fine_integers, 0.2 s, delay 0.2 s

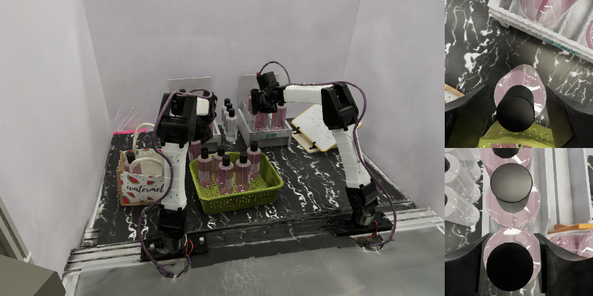R 551 -104 175, 86 -2 -51, -2 -100 1, 51. L 430 210 110, 58 33 -74, 45 -89 -5, 66. Camera -653 264 776, 83 -14 -54, -16 -99 0
55078,-10417,17490,27113,-155,15468,5095,43033,20965,10995,-26813,-6087,-10176,6608

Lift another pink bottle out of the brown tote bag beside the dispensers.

55076,-10420,17490,27114,-160,15468,6990,44668,21217,9119,-25385,-6048,-13091,6562
